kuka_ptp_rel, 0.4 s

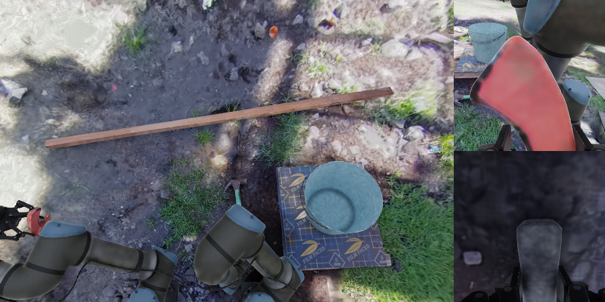R joints -41 -121 -160 16 79 220, 318 -136 42, 19 -4 -98, -14 99 -7, 36. L joints -16 -124 -43 -170 86 168, 258 575 557, -19 -91 -37, -98 13 16, 59. Camera 149 -199 1563, 36 9 -93, 3 -100 -9

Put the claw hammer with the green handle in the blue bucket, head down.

R: PTP_REL {A1 -8.10, A2 16.31, A3 12.57, A4 -38.10, A5 7.28, A6 -8.03}
R: GRIP(0.1)
L: GRIP(18.7)
